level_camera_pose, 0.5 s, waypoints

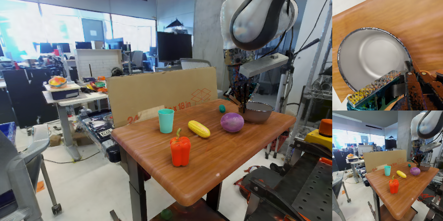R 270 194 551, 24 97 7, -91 25 -33, 3. Camera 238, 0 34 94, 100 0 0
R568549388524597507409525467003

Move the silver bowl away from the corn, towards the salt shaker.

R568549389525596509410526466000
